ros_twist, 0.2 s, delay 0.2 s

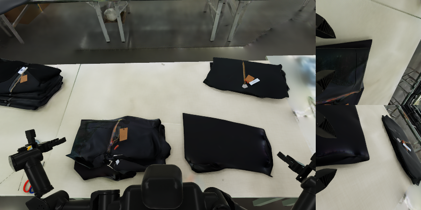R 290 -746 123, 81 10 -57, -21 -87 -45, 63. L 438 634 156, 66 -42 -62, -13 -88 45, 65. Camera -101 0 1277, 57 0 -82, -3 -100 -3

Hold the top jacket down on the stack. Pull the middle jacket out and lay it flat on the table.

right_twist: {linear: {x: 0.004, y: 0.001, z: -0.008}, angular: {x: 0.01, y: -0.01, z: 0.00}}
right_gripper: {position: 0.065}
left_twist: {linear: {x: 0.004, y: -0.005, z: -0.007}, angular: {x: 0.00, y: 0.00, z: 0.00}}
left_gripper: {position: 0.065}
